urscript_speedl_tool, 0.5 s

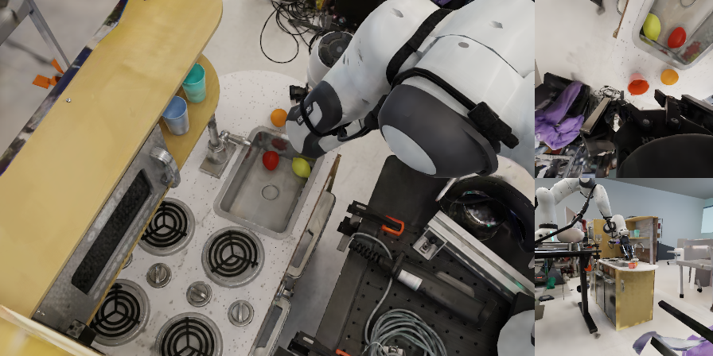R 117 959 673, 0 94 35, -100 2 -6, 67. Camera 1045, 0 89 45, 100 0 0

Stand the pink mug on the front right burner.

speedl(in_tool([-0.001, 0.001, 0.000, 0.00, 0.00, 0.00]), a=5)
rq_move(63)
